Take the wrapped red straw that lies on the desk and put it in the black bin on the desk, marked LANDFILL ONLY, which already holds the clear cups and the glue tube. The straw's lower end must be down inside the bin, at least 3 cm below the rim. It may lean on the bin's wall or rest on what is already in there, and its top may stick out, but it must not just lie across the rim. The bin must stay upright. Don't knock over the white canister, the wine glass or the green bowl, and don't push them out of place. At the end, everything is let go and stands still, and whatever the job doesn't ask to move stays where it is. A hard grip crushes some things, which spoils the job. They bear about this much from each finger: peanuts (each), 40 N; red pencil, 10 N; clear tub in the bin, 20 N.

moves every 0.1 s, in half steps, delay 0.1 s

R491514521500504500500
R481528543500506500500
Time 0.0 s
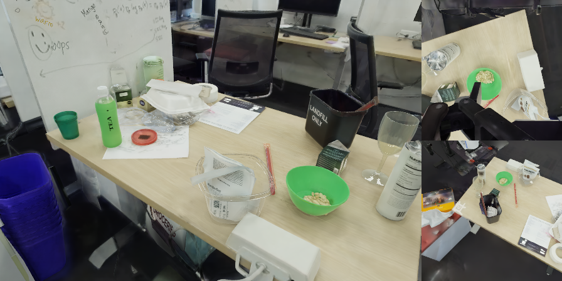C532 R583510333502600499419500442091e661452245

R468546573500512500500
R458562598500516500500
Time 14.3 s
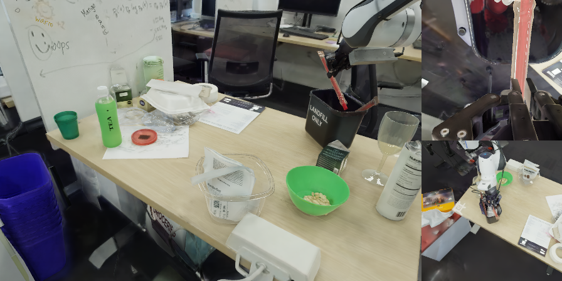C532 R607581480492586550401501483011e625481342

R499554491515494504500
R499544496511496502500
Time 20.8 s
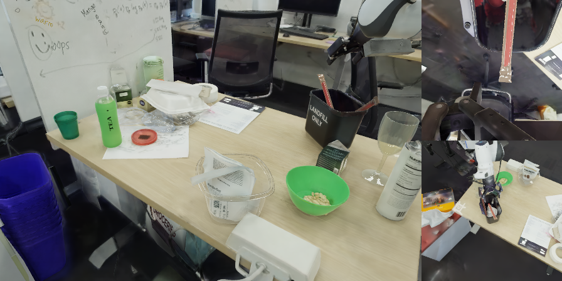C532 R608567473489582556402500480091e629469333

done
